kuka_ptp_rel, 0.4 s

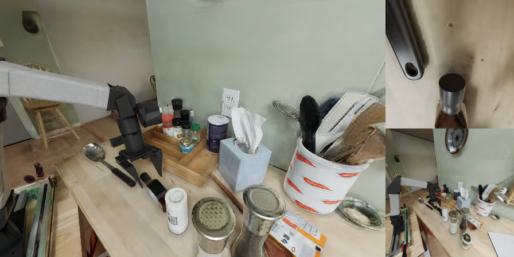R joints -9 109 88 -66 15 -102, 357 -144 58, 1 -26 -96, 100 5 -1, 62. Camera 233 -485 414, 57 67 -48, 76 -65 -1

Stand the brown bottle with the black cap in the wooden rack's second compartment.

PTP_REL {A1 -0.41, A2 0.56, A3 -1.34, A4 2.12, A5 -0.02, A6 -0.43}
GRIP(61.7)
